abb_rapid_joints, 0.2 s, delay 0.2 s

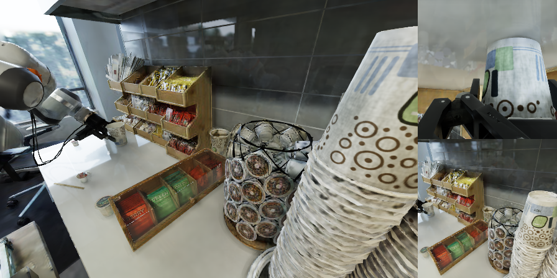R joints 27 51 34 -78 -69 79 138, 554 350 46, 35 -75 -57, 91 42 0, 78. Camera 251 -486 414, 70 53 -47, 59 -81 -2
MoveAbsJ [27.2,50.9,33.9,-77.6,-69.5,78.7,138.2], vmax, fine, tool0;
g_MoveTo 77.6;

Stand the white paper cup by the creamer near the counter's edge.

MoveAbsJ [27.2,47.7,34.3,-77.2,-68.5,76.8,135.6], vmax, fine, tool0;
g_MoveTo 76.7;
